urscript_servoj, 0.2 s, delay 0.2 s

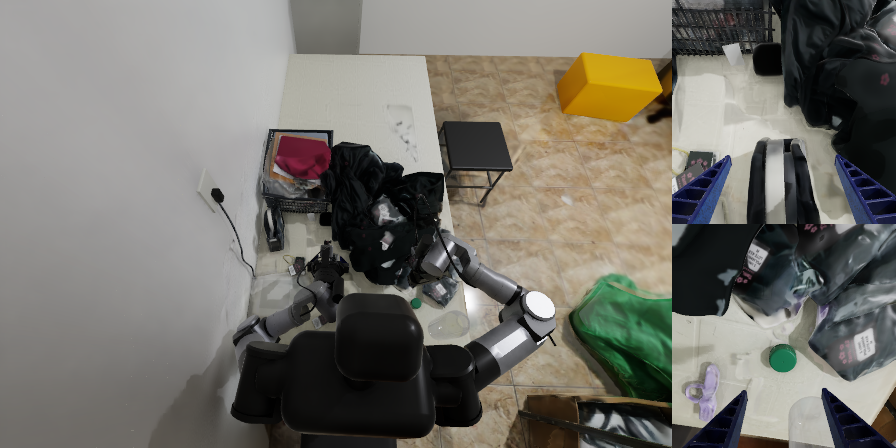R joints -56 -72 49 -116 -81 90 -49, 311 -260 145, 0 0 -100, 26 -97 0, 60. L joints -25 25 -43 -132 -12 96 37, 405 87 158, 77 -1 -64, -2 -100 0, 86. Camera 8 45 1252, 44 2 -90, 3 -100 0
servoj([-0.9746, -1.2530, 0.8523, -2.0183, -1.4151, 1.5714, -0.8627]) # right
rq_move(107) # right
servoj([-0.4384, 0.4302, -0.7549, -2.2971, -0.2116, 1.6730, 0.6382]) # left
rq_move(42) # left

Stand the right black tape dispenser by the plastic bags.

rq_move(106) # right
servoj([-0.4181, 0.4249, -0.7479, -2.3108, -0.2409, 1.6523, 0.6606]) # left
rq_move(43) # left
